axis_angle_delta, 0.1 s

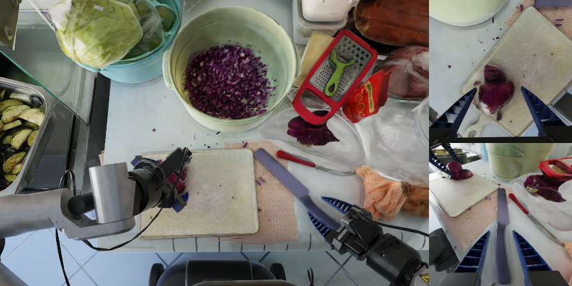R 226 -272 35, 59 56 -58, 69 -72 0, 51. L 309 112 50, 24 -25 -94, -73 -68 0, 102. Camera 199 -1 895, 24 -1 -97, -3 -100 0

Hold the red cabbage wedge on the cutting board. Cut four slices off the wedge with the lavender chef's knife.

right position: 0.0 0.0 -0.5; rotation: -0.10 0.02 -0.99 0.4; gripper: 4.4
left position: -0.1 0.0 -0.7; rotation: -0.63 0.77 -0.12 0.3
